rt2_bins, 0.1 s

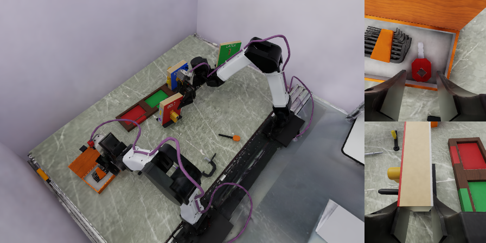R 393 -16 92, 9 98 -15, 99 -10 -3, 30. L 404 352 33, 60 16 -78, 26 -97 0, 49. Camera -47 446 939, 36 -41 -84, -75 -67 0

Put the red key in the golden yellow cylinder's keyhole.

0 128 128 128 128 128 128 255 128 128 128 128 128 128 118
